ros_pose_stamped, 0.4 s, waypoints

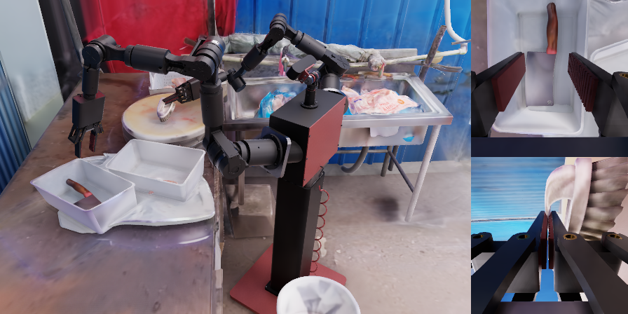R 537 171 171, 27 96 -10, -5 -9 -99, 1. L 413 685 231, 26 11 -96, 1 -99 -11, 48. Camera -680 1331 1002, 48 -67 -56, -81 -59 0
right_pose: {position: {x: 0.5373, y: 0.1713, z: 0.1705}, orientation: {x: -0.734, y: 0.110, z: -0.087, w: 0.664}}
right_gripper: {position: 0.0014}
left_pose: {position: {x: 0.4135, y: 0.6852, z: 0.2312}, orientation: {x: -0.990, y: 0.003, z: -0.132, w: 0.055}}
left_gripper: {position: 0.0478}

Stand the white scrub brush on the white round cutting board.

right_pose: {position: {x: 0.5375, y: 0.1719, z: 0.1645}, orientation: {x: -0.736, y: 0.109, z: -0.084, w: 0.663}}
right_gripper: {position: 0.0000}
left_pose: {position: {x: 0.4134, y: 0.6854, z: 0.2311}, orientation: {x: -0.990, y: 0.003, z: -0.132, w: 0.055}}
left_gripper: {position: 0.0492}
